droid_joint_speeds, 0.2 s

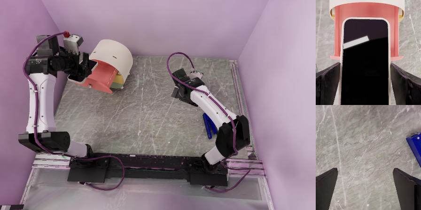R joints 30 90 76 -56 27 48, 315 -185 159, 50 -23 -84, -40 -92 2, 89. L joints 7 85 105 -66 15 15, 348 311 335, 70 -19 -69, -25 -97 0, 75. Camera -162 -49 974, 47 1 -88, 4 -100 1

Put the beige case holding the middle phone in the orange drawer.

[0.00, 0.00, 0.00, 0.00, 0.00, 0.00, 0.00, -0.13, 0.41, 0.33, -0.31, -0.21, -0.02, 0.36]
